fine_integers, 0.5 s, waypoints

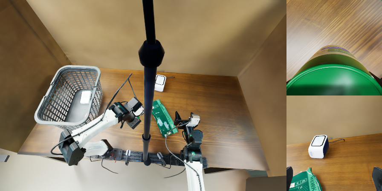R 246 -229 190, 99 12 -5, 11 -98 -19, 102. L 185 89 174, 25 -19 -95, -71 -70 -4, 68. Camera -147 15 979, 54 3 -84, 8 -100 1
24622,-22896,19040,-21294,714,-20049,10200,18522,8896,17433,27848,-11810,4677,6787

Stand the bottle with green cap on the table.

24622,-22896,19052,-21281,715,-20062,10200,17142,3558,11044,26894,-13164,4193,6280
